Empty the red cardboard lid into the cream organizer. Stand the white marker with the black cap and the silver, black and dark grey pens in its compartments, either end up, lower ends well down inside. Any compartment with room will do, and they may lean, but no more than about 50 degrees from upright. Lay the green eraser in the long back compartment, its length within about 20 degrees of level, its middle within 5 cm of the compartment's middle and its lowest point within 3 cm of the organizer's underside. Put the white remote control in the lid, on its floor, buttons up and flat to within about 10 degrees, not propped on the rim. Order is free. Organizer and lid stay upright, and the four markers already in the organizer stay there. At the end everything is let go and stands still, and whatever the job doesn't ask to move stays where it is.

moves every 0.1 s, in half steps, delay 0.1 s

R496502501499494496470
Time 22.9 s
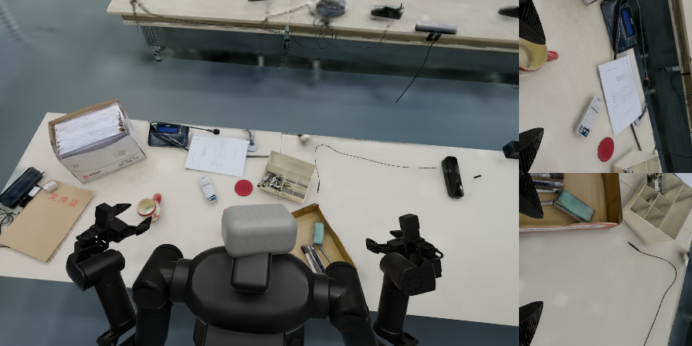C562 R617770328483582555596501528093e591750232 L397770353537559572587504452093e419753240

R490504500498488491470
R479510502493476484475
R471516502490466478489e535456468
R463520503490456471500e545442462
R458524497486448467500
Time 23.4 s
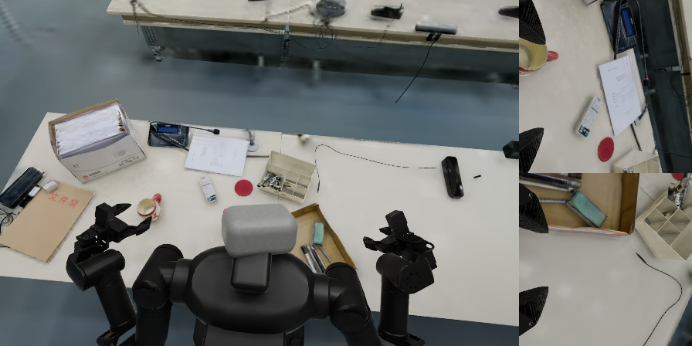C562 R611773329485587547585487551063e597743228 L397770353537559572587504452093e419753240

R454530497487446465500
R455530499489446465500
R453532499488444467500
R458534497488444467500e554440505
R458536497492444468500e549442510
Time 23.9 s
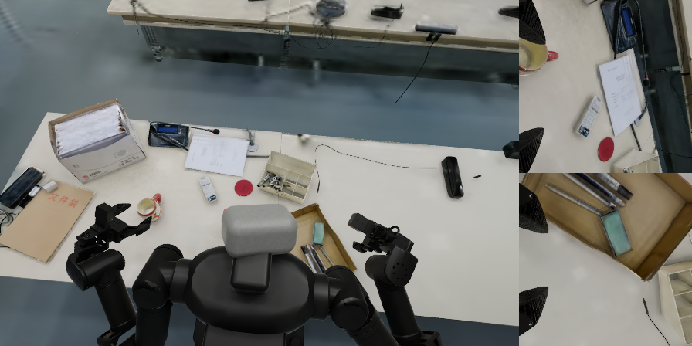C562 R601779330494594534548473583063e607732226 L397770353537559572587504452093e419753240

R456536495492442468500
R456538493494442470500
R458536495496442471500
R460536494495442473500
R458536494497440475500
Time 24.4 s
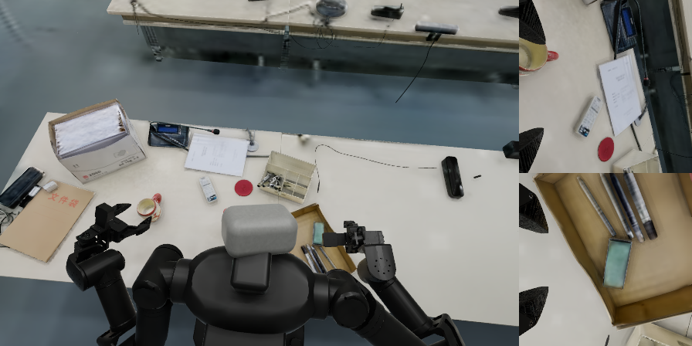C562 R591787330505595531491469595063e618718231 L397770353537559572587504452093e419753240

R463534492497440475500e528468532
R463534492497440477500e526472540
R466532497499440477500
R468532496499440477500
R467530493499440477500
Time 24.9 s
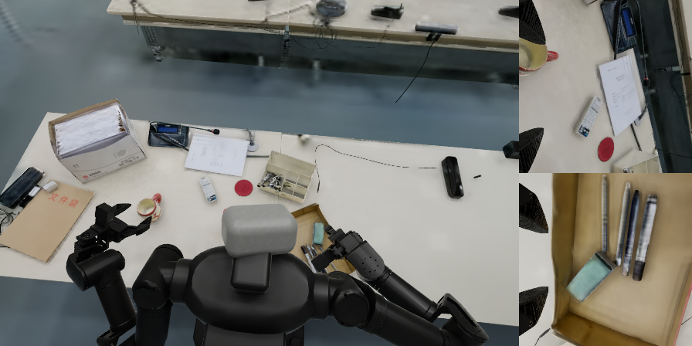C562 R580796330508593535432479570063e627708245 L397770353537559572587504452093e419753240

R469530494499440477500
R473530494498442479500
R477530493498444479500
R485528495499454484500
R489526494498464487500
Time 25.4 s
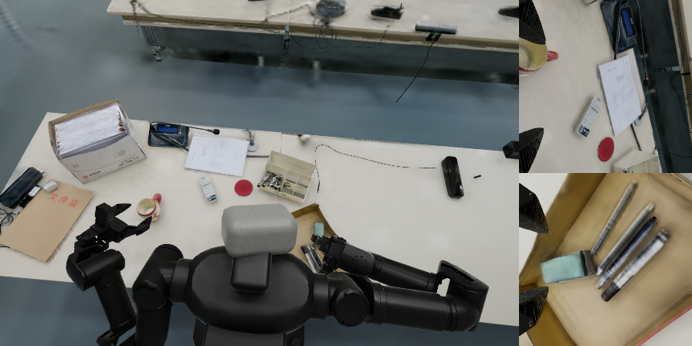C562 R573803329506592539404495527063e631699263 L397770353537559572587504452093e419753240

R497520495498476489500
R499516496499484494500
R498510498500492498500
R500504498
hold
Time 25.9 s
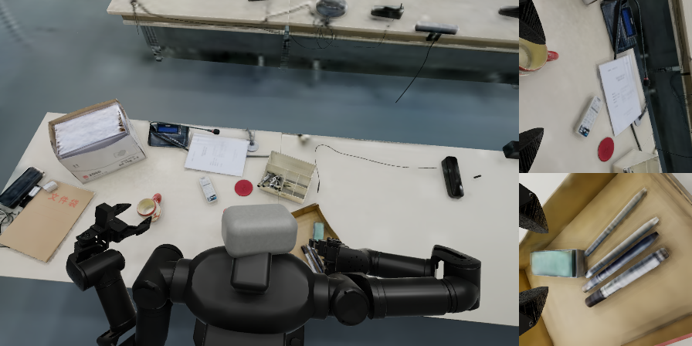C562 R572806328505591540401499515063e631695273 L397770353537559572587504452093e419753240

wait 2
R498508500
R498516502
R495534503502500498500
R495548503
R493560494
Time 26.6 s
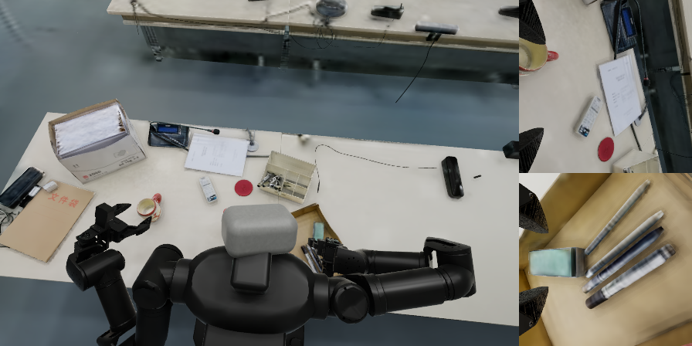C562 R572811330506591542401499516063e630696282 L397770353537559572587504452093e419753240

R496564499500498498500
R496552501
R497542495
R498528500
R500522500
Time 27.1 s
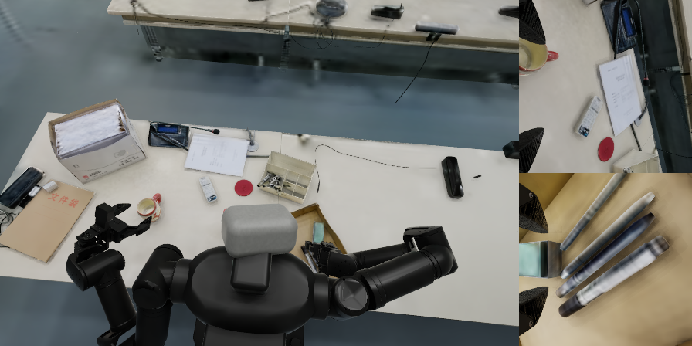C562 R571823331507590542401500515063e626702293 L397770353537559572587504452093e419753240

R498510500
R500504498
hold
hold
R500500500500500500463
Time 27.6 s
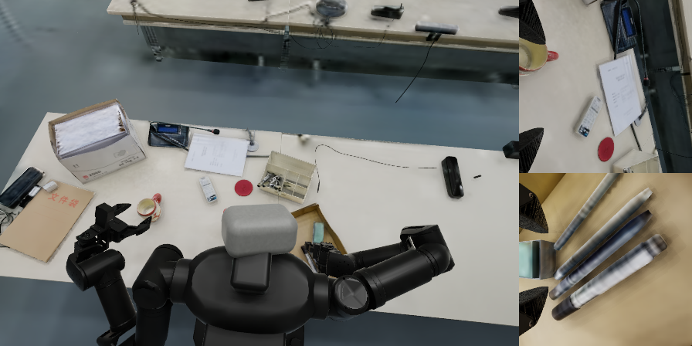C562 R571824331507590542401500515063e625704295 L397770353537559572587504452093e419753240

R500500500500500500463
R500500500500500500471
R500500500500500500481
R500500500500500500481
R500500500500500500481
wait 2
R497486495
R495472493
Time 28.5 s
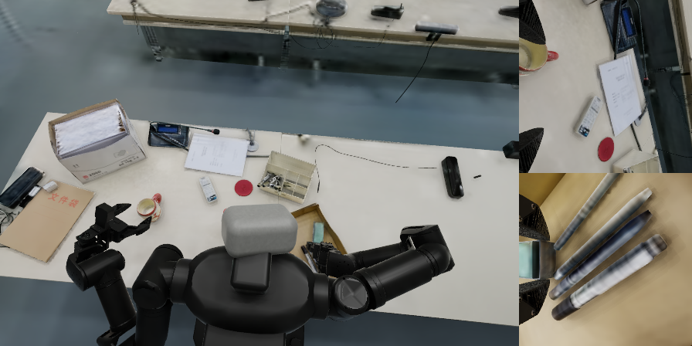C562 R571824330507590542401500515046e626702292 L397770353537559572587504452093e419753240

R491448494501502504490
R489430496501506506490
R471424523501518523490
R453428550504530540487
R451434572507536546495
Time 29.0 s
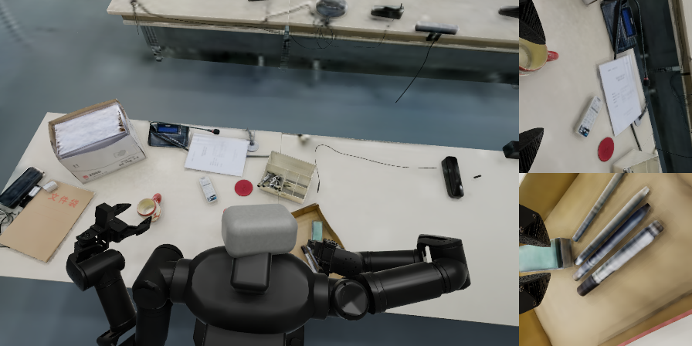C562 R565809332497591541405484527028e630697283 L397770353537559572587504452093e419753240

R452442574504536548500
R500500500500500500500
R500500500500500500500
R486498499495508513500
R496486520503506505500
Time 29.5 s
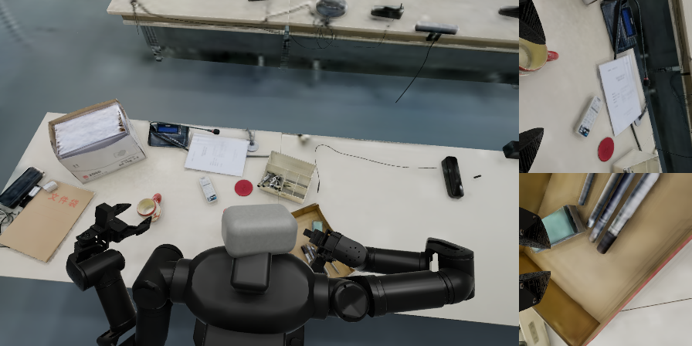C562 R560804338487590542413469539026e631696278 L397770353537559572587504452093e419753240

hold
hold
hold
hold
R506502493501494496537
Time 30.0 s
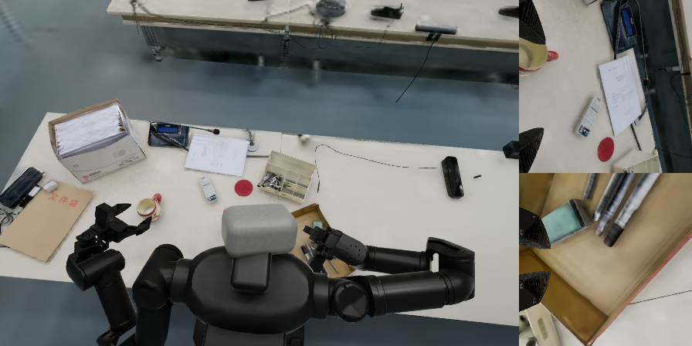C562 R560803339487589543414468540026e631696278 L397770353537559572587504452093e419753240

R515504489500490490537
R530508482499482475528
R539512477501474465511
R538512475501474467500
R534510474500478469500
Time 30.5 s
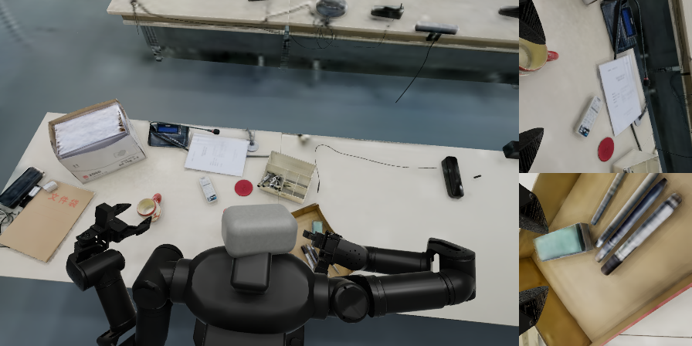C562 R567806334499591541403488523062e631695278 L397770353537559572587504452093e419753240

R523510486501484478500
R508516489498488487500
R505512495499494494500
R502506498
hold
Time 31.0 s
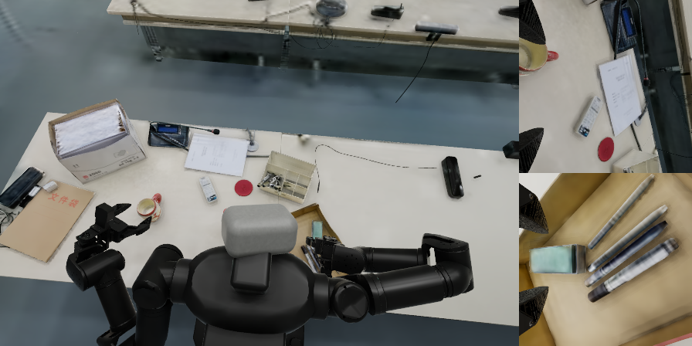C562 R570808331506591542401499515062e630695282 L397770353537559572587504452093e419753240

hold
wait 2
R502516502
R501530504502496500500
R502552502
R501568504
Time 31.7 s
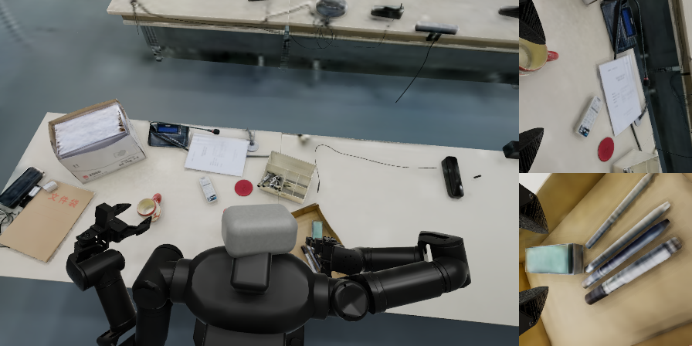C562 R570812333505590543401499514062e629697286 L397770353537559572587504452093e419753240

R500562500498496500500
R501548496
R502532500
R500522500
R500512500
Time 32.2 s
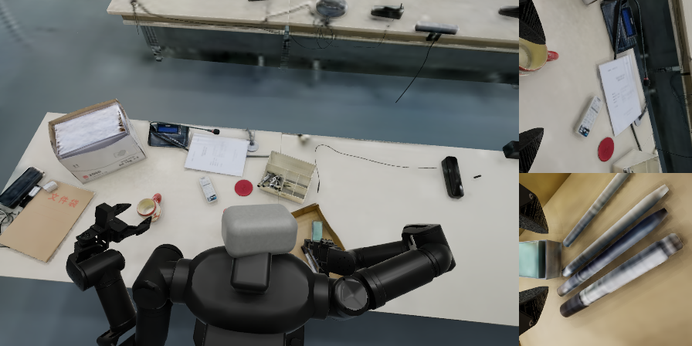C562 R570824334504590543401499512062e625702295 L397770353537559572587504452093e419753240

R500504498
hold
hold
R500500500500502500463
R500500500500502500463
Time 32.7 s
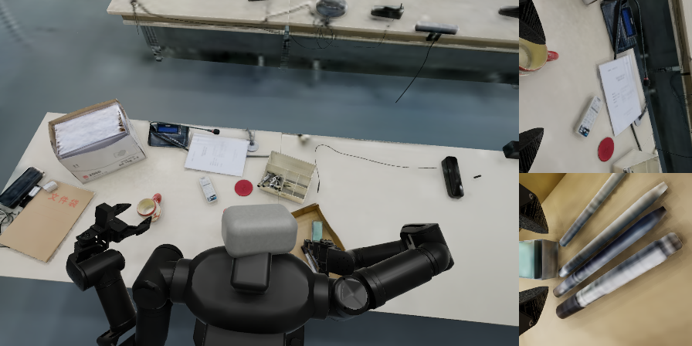C562 R570825334505590543401499512055e625703296 L397770353537559572587504452093e419753240

R498502498498500500472
R500502498498500500481
R500500498500500500481
R500500498500500500481
hold
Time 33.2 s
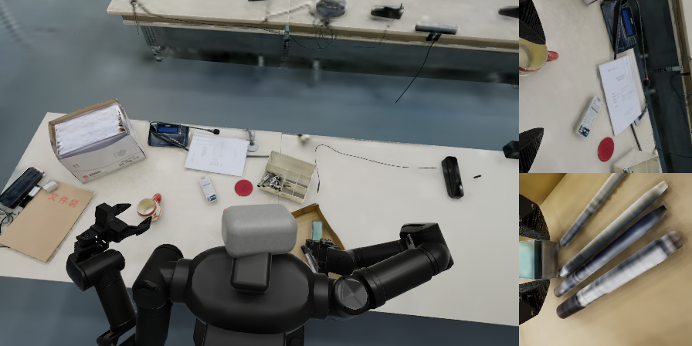C562 R570825334505590542401499512046e625703295 L397770353537559572587504452093e419753240

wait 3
R499488496
R498474491
R493446494502502502490
R488426498501504506490
R470420528503518523490
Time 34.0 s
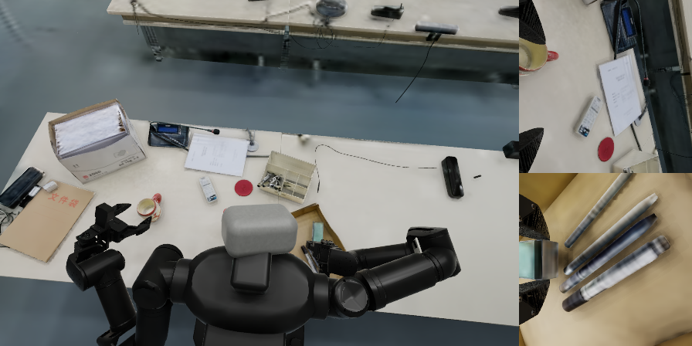C562 R569816330504591541401498513046e627699289 L397770353537559572587504452093e419753240

R454422556506530540490
R450432573507536546490
R453442578506538548490
R459448581506536548490
R464454576504536550490
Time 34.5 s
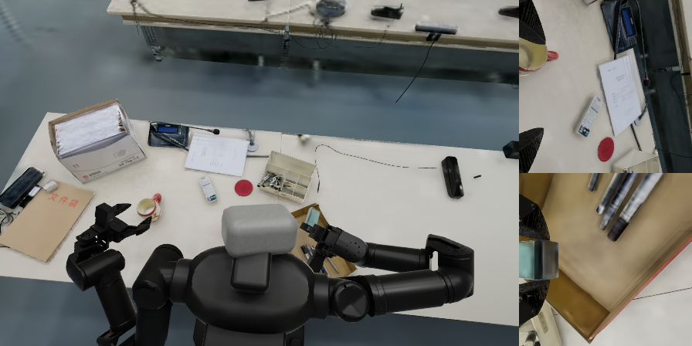C562 R557802344481588544416462540046e631696279 L397770353537559572587504452093e419753240

R469458579506538548490
R472464576504538548490
R471468570503536547490
R477466573505536546490
R480468569505538546490
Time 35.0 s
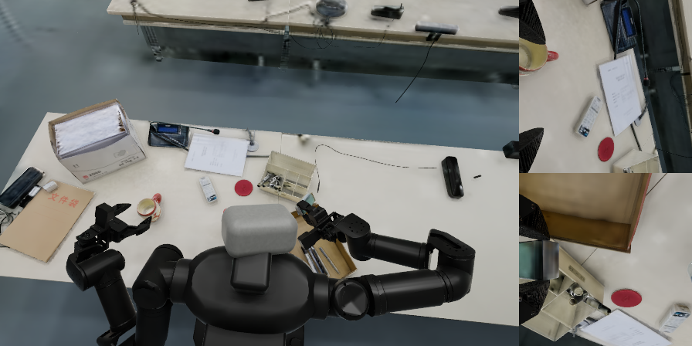C562 R548791364460570559466429562046e630697282 L397770353537559572587504452093e419753240

R482470568503538546490
R484470568503538546490
R486470569505540546490
R489472565503540546490
R489474563501540545490
